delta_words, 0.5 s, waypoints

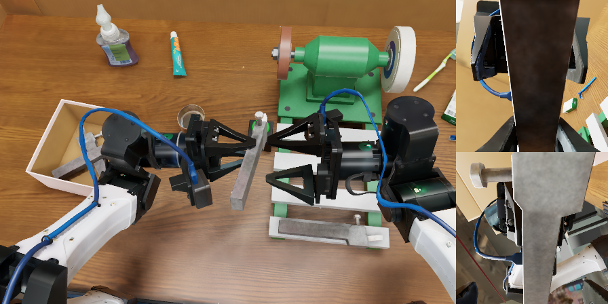R 37 537 231, -100 6 5, 4 93 -36, 74. L 0 556 259, 100 -5 -5, 2 91 -41, 24. Camera 846, -5 91 42, 100 6 0

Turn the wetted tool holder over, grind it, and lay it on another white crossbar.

R left 26 down 6 away 7 tipnear 3 cw 1 close 1 L up 2 away 6 ccw 2 tipright 1 close 24
